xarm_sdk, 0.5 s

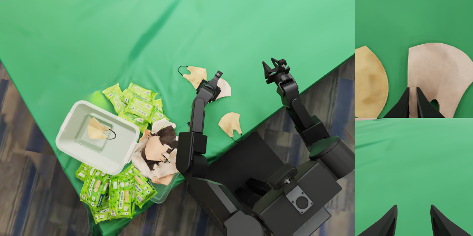R 412 -389 158, 88 -28 -38, -31 -95 -1, 41. L 505 -143 42, 15 -48 -86, -96 -28 0, 8. Camera 364 204 1437, 9 -8 -99, -64 -76 0
right.set_servo_cartesian([412.0, -389.4, 158.4, -178.5, -67.6, -19.4])
right.set_gripper_position(351)
left.set_servo_cartesian([504.7, -143.0, 42.5, -179.7, -30.3, -73.7])
left.set_gripper_position(71)

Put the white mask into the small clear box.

right.set_servo_cartesian([412.0, -389.3, 158.3, -178.4, -67.7, -19.6])
right.set_gripper_position(356)
left.set_servo_cartesian([491.3, -130.9, 169.0, -178.5, -41.1, -70.9])
left.set_gripper_position(0)
